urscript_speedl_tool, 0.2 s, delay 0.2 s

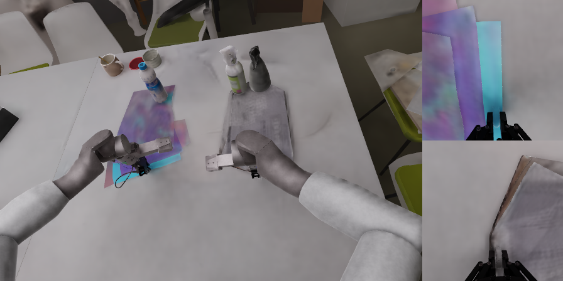R -39 822 385, 1 96 27, 5 -27 96, 9. L -444 830 432, -5 98 19, 26 20 -95, 9. Camera 853, -20 83 52, 97 23 0

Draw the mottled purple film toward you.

speedl(in_tool([-0.009, -0.128, -0.042, -0.17, -0.01, 0.02]), a=5) # right
rq_move(255) # right
speedl(in_tool([-0.001, 0.122, -0.032, 0.22, -0.03, -0.02]), a=5) # left
rq_move(255) # left
